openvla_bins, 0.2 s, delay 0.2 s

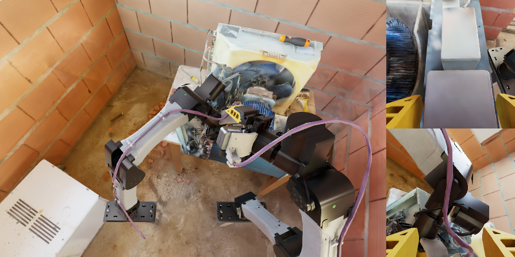R 82 -12 499, -68 -44 59, 21 -88 -42, 52. L 133 16 715, 71 49 50, -23 83 -50, 60. Camera 916, 1 -47 -88

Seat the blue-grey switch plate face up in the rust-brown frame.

128 128 128 128 128 128 144 128 128 128 128 128 128 0
